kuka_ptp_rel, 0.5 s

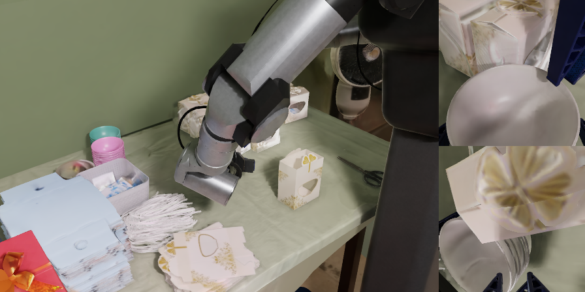R joints -51 -8 46 -56 -55 56 -38, 386 102 74, 13 48 -87, -22 -84 -50, 21. L joints -28 39 -71 -46 25 -42 68, 395 148 42, 61 -71 -34, -76 -65 0, 96. Camera -418 836 707, 67 -55 -51, -64 -77 0

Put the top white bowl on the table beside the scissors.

R: PTP_REL {A1 -1.38, A2 -1.29, A3 3.52, A4 0.01, A5 -3.08, A6 -1.89, A7 1.38}
R: GRIP(20.3)
L: PTP_REL {A1 -0.40, A2 -0.37, A3 -0.42, A4 1.17, A5 -0.28, A6 -0.95, A7 -0.70}
L: GRIP(73.3)
